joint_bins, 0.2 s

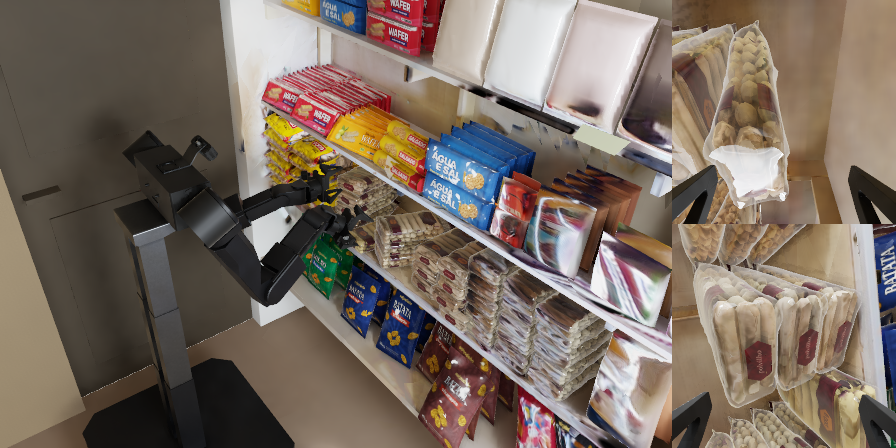R joints -26 -7 12 -88 -115 -49 -49, 683 -117 140, 81 -27 -52, -49 17 -86, 99. L joints 28 -1 -21 85 100 21 20, 728 83 234, 100 -4 1, -1 -1 100, 89. Torso joints 40. Base. Camera -365 -1431 1321, 48 67 -56, 81 -58 0

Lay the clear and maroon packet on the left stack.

128 128 128 128 128 128 128 255 132 128 129 122 128 126 127 230 128 128 128 128
